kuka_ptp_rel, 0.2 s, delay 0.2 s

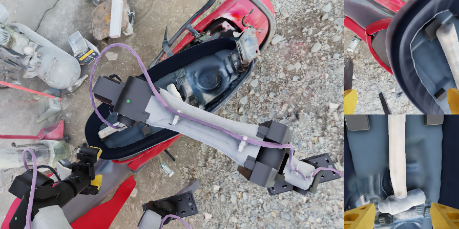R joints 48 123 130 -79 7 -49, 333 106 805, 30 15 -94, 95 7 31, 52. L joints 44 73 67 -69 21 -19, 220 362 780, 41 -10 -91, 78 -47 40, 88. Camera 134 -58 1317, 27 22 -94, -29 -91 -30

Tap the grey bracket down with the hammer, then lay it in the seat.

R: PTP_REL {A1 -0.08, A2 0.20, A3 0.39, A4 -0.12, A5 -0.15, A6 -0.02}
R: GRIP(51.6)
L: PTP_REL {A1 0.01, A2 -0.13, A3 -0.04, A4 -0.13, A5 0.11, A6 -0.01}
L: GRIP(87.8)
